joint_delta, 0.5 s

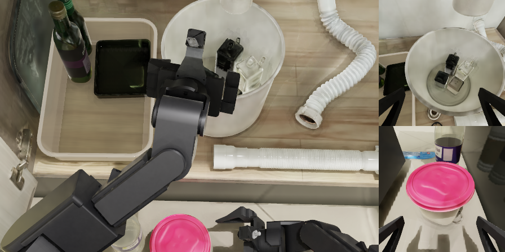R joints -32 24 75 -54 -10 39 -29, 339 -40 113, 1 92 -40, 100 -1 0, 100. L joints 46 -8 -49 96 14 42 -74, 557 21 478, 81 -14 -57, -17 -99 0, 99. Camera 107 22 1234, 42 1 -91, 3 -100 0

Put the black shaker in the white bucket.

R500500500500500500500499 L500495500505503501500501
